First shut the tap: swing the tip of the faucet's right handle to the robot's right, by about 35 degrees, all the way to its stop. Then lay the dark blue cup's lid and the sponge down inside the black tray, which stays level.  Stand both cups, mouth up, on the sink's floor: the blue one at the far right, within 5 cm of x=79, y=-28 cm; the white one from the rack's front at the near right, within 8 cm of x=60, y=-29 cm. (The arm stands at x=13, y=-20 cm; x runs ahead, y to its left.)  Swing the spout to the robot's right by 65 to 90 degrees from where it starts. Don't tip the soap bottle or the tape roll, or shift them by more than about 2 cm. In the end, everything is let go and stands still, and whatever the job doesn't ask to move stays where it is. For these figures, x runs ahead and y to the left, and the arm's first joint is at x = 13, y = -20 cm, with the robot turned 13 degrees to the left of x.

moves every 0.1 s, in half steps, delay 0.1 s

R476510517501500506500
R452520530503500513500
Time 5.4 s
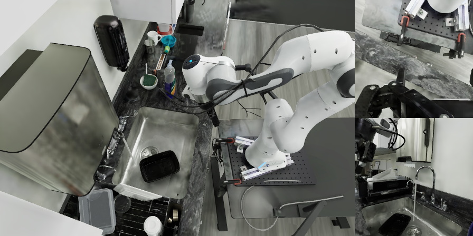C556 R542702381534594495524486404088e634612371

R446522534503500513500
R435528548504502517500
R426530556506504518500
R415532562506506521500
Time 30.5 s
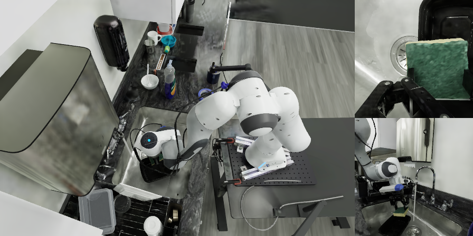C556 R468773365497597525531524408065e559633350

R445526457
R449540474
R455550489
R458564501
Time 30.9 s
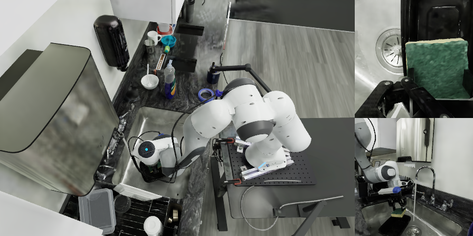C556 R466779358498597524532524408065e555638347

R457568506
R454554506499502507490
R452546505498500509490
R451536503498500509490
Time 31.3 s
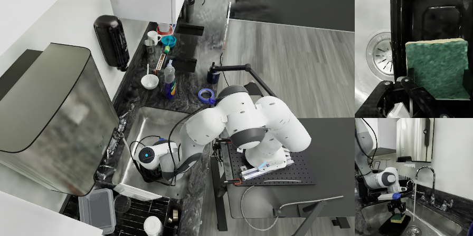C556 R467789359499597525532524408065e551643345

R451530503498500509490
R452524505496502507490
R452520505496502507490
R452516505496502507490
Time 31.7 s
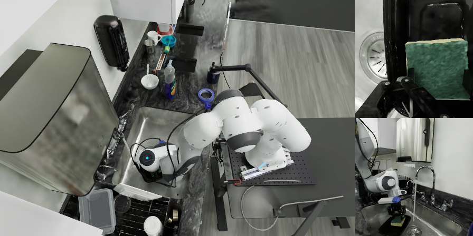C556 R467794358500597525532524408065e549647344

R452514505497502510490
R453514503497500510490
R456514503496500507490
R456512503496500507490
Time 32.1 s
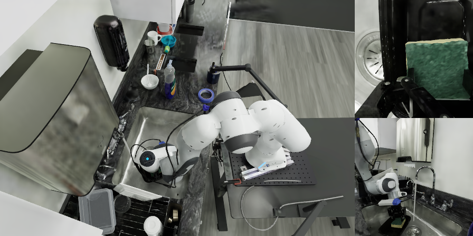C556 R467797359499597525532524408065e547649344

R455504504496502507490
R455500504496502507490
R455496504496502507490
R456494503496500507490
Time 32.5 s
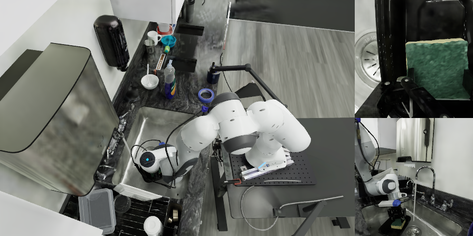C556 R466799359499597525532524408065e546650344

R458494504496500507514
R463496504498500506512
R475498505499500504512
R487502503500498503508
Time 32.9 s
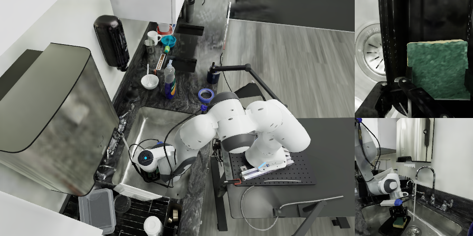C556 R461798359497597524530524408077e546651345

R496502499
hold
hold
R502496501
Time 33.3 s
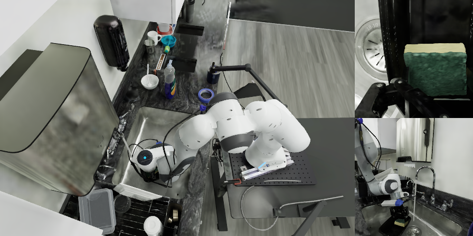C556 R461798359496597523530524408077e545652345

R503496503
R503496503
R503496503
R503496503
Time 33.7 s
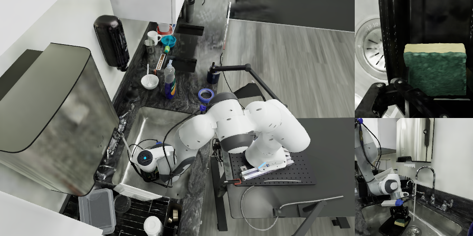C556 R461798359496597524531524408077e545652345

R503496503
R503496503
R503496503
R503496503
R503496503
R502496501
R503496500
R503498500
R504498498
R503498500
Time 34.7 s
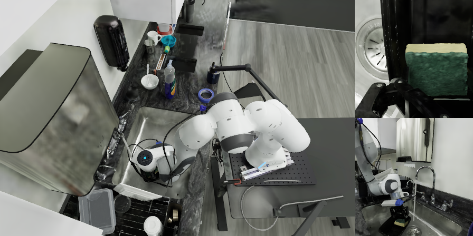C556 R461798359496597524531524408077e545652345

hold
hold
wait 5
R502472491
R504444485
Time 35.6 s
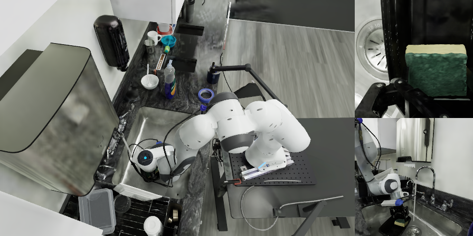C556 R461798359496597524531524408077e546650345

R506416479
R513398477
R526402506497500497500
R538410536493498499500
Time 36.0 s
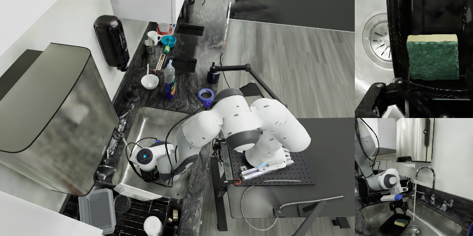C556 R460786356493597523531524408077e550644346

R552414579492496501500
R559414608487492503500
R560408622484490507500
R562402623482490509500
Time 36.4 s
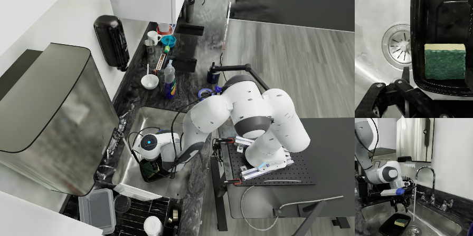C556 R465774369491598519532521408077e558633354

R563400616480490509500
R562398605480488509500
R561396599478488511500
R559396598480488512500
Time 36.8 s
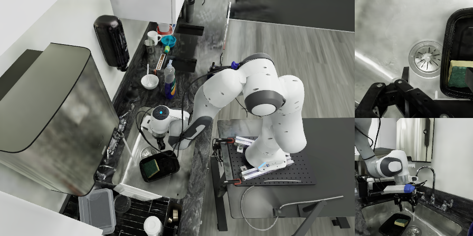C556 R474760389487598511535515408077e570622366

R558396597480488512510
R558396599483488512510
R559396598481488510508
R559394595481488510500
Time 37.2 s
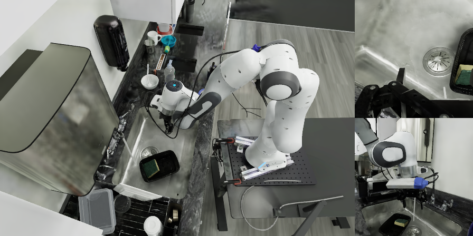C556 R482746407480598503539511408088e584615373

R559392592481488510500
R558392594481488510500
R559392595481488510500
R556390595480488512500
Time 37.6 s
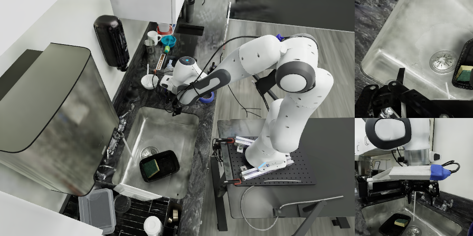C556 R492732423475597495542506410088e597611376

R552388597480488512500
R549386597481488513500
R548386599481488513500
R547386601483488514500
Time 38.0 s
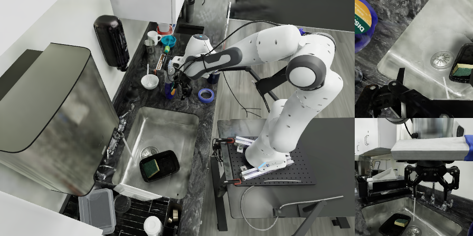C556 R503717438471595486545501411088e607610377

R547384601482486516500
R547384601482486516500
R548386602483486514500
R549388605486488514500
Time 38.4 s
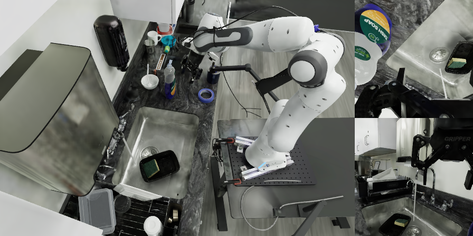C556 R514702452465591477549497413088e611610378

R551392609490488510500
R551398612495488506500
R554404614497488503500
R555410615500488503500
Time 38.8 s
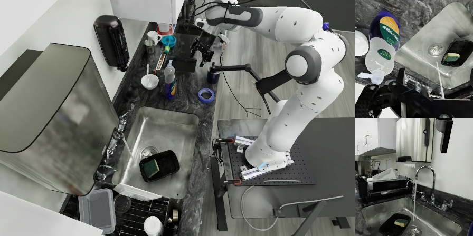C556 R526687467462589473552496415088e610610381

R552426607502488501500
R547440598502490501500
R540452587500490500500
R521466566500490500500
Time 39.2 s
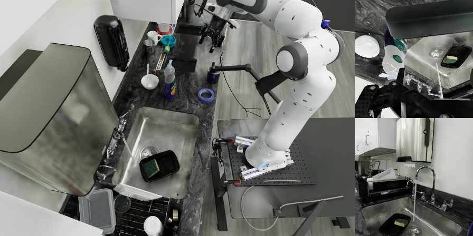C556 R538678480462588473554498416088e607612386

R524480566500490500500
R529492568500490500500
R542498575500490500500
R529498560499490502500
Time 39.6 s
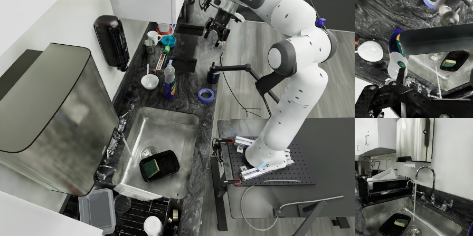C556 R545677488463589473555498417088e603613391

R526516557500490503500
R521532553500490503500
R524548556500488503500
R516538547500490503500
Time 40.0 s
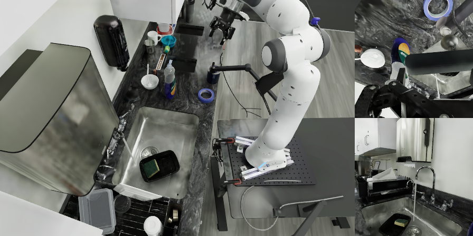C556 R553681494463589472557498418088e600616396

R510548544500490503500
R504558542500490503500
R504570545502490504500
R500560541502492504500
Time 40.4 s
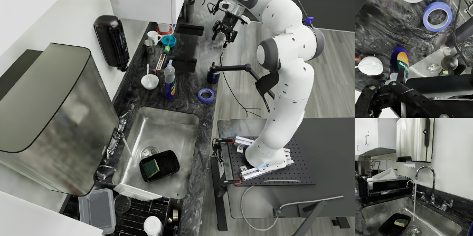C556 R557690498464589471559497419088e598618400

R497568542505494504500
R494576542505494504500
R493586541505494507500
R491570536505494507500
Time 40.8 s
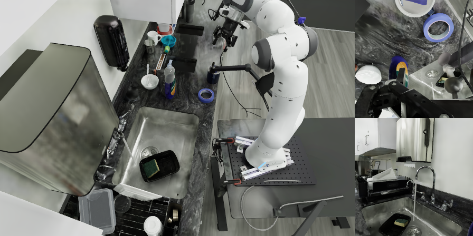C556 R560700501465589470560497420088e595621404

R489576535503494505500
R486578535503494505500
R484588539502496507500
R482574534502496507500
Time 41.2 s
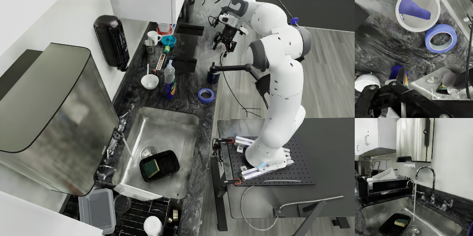C556 R562712504465589470561497421088e592624408

R482574534503496505500
R479566532505496507500
R477560531505496507500
R477554528504496508500
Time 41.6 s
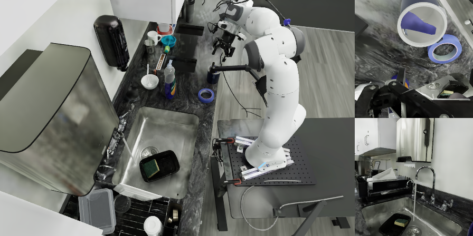C556 R562722506466589470561497421088e590627412

R478546526502496507500
R480536525502498507500
R477530522503498505500
R475524521505498507500
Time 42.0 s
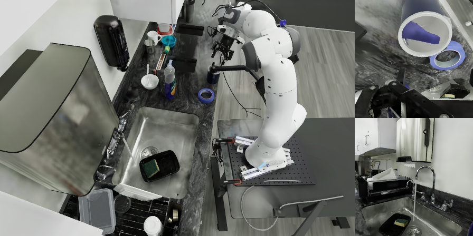C556 R562728507466589470561496421088e589629414

R472524518505496507500
R472524516504496508500
R473526514504496508500
R473526514502498507500
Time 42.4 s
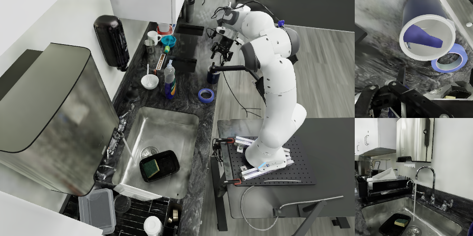C556 R562730507466589470561497421088e588630414

R475520515502498507500
R476514517502498507500
R478510518504498508500
R478506518505498507500
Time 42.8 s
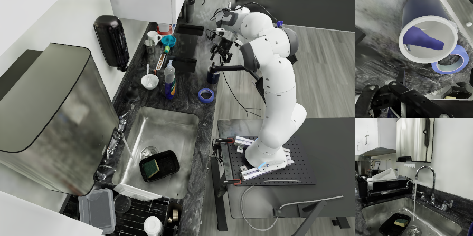C556 R561732507466589470561497421088e587630415

R478506518505496507500
R479506516504496508500
R481506513502498507500
R490504512
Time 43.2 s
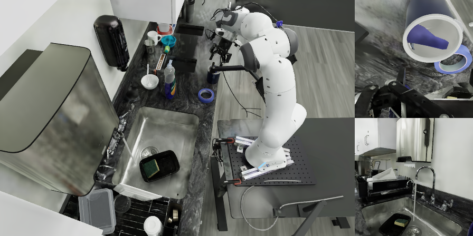C556 R559732508463588471562499421088e587631415

R495502512
R498500509
R498498506
hold
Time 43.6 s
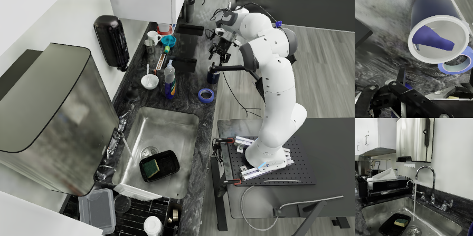C556 R559733509463588471562501421088e587631416

hold
R501498496
R501498496
R501498496
R501498496
R501498496
R501498496
R501498496
R494518485
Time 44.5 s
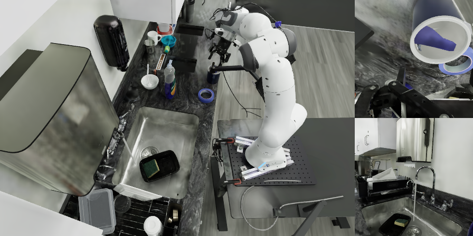C556 R558733510463588471562501421088e587632416

R488536477
R480552471
R477558471
R481550479
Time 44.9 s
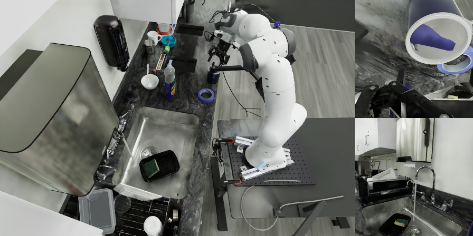C556 R557737506462587469562498421088e586632416

R484544485507500498500
R488536490507500498500
R488532493507500498500
R491526495506500499500
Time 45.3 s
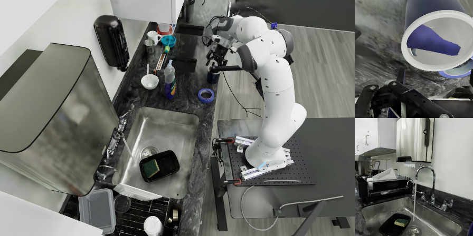C556 R554742504463587468562498421088e585633416

R496524499506500499500
R502524504507500501500
R508520509507498501500
R511516512507498501500
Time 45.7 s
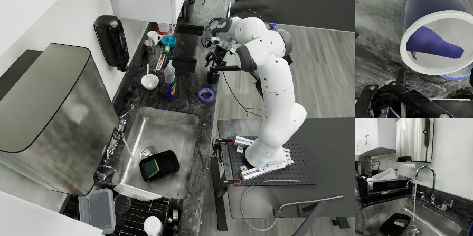C556 R554745503463587468562498421088e585633417

R513512513506500499500
R510510513506500499500
R507508511506500499500
R502506510506500499500
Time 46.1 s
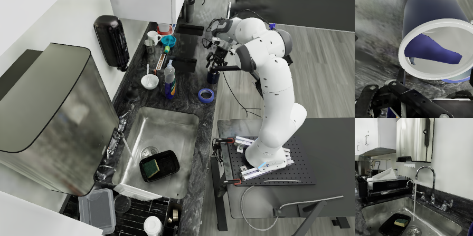C556 R555745504463587468562498421088e585634417

R502506510506500499500
R502506510506500499460
R502506510506500499460
R502506507506498499460
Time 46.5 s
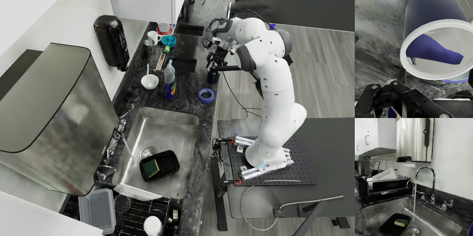C556 R555745504463587469562498421082e585634417

R503508505506498499460
R503508505506500499460
R502508504504500498460
R503508503
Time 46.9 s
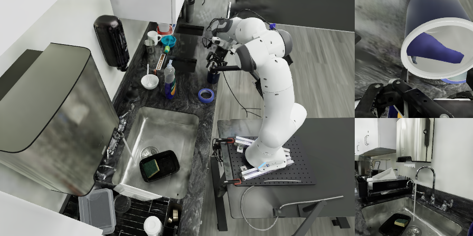C556 R555745505463588470562500421080e585634417

R503510500
R503510497
R503510497
R503510497
R503510497
R503510497
R503510497
R503510497
R503510497
R503510497
R503510497
R503510497
R503510497
R503510497
R503510497
R503510497
R504496498
R506480499
R512464505
R516446508
R515448504501500498460
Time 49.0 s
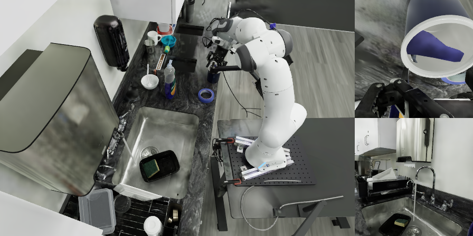C556 R556744507463588472562501421072e585633417

R513456497498498499460
R510466488496498499460
R508476484494498498460
R507478482494498498460
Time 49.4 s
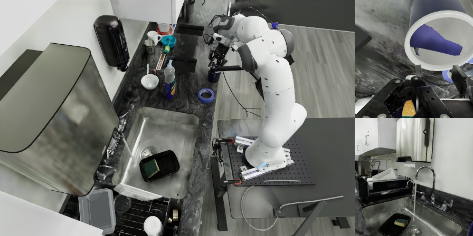C556 R557741509462589474561503421037e586632416

R507478482494498498462
R506478484494498498472
R502482488496500499481
R501488493496502499491
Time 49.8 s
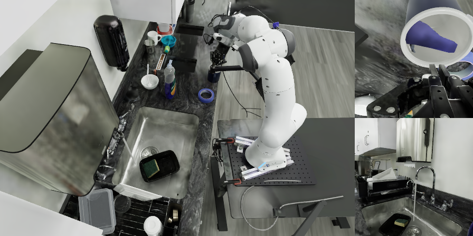C556 R557739507463588471563501422000e586632416

R500496497
hold
R500504503
R500504503
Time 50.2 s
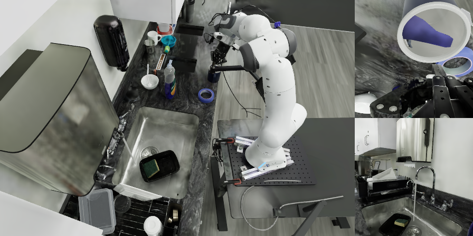C556 R558738506463588471562500421000e587631415

R500504503
R499504502
R499504502
R499504502
R499504502
R499504502
R511498512504508495540
R525490520505518491540
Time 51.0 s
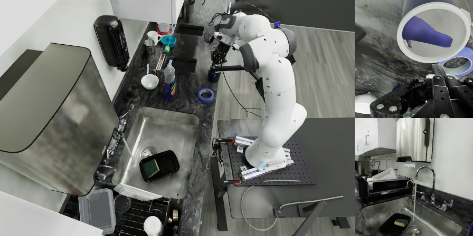C556 R558738506463588471561499421002e587631415

R537482530509526486540
R543476536510530485540
R531478525510522488540
R526482522510522490540
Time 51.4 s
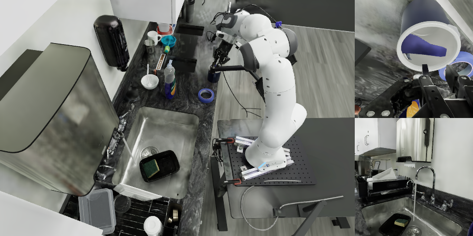C556 R564736511466591476551496414038e587631415

R523488519510522490540
R523494516510524490540
R518496510509518492532
R516496506509516495523
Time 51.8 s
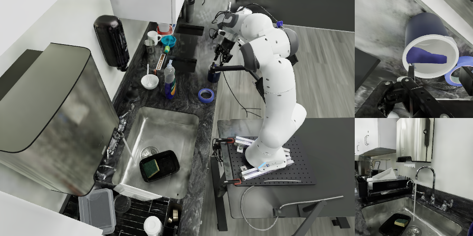C556 R567735514469593481543496410073e587630414

R514496501509514495514
R516496503509516495505
R517496501508516496500
R517496501508514496500
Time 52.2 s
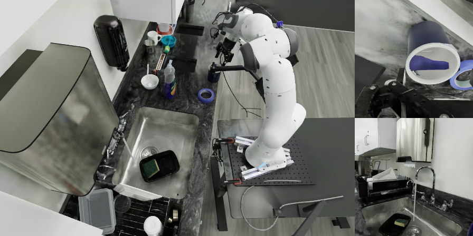C556 R569736516470594485537497407088e587630414

R514496499508512496500
R508494496507508498500
R504494493506506499500
R501494493507504501500
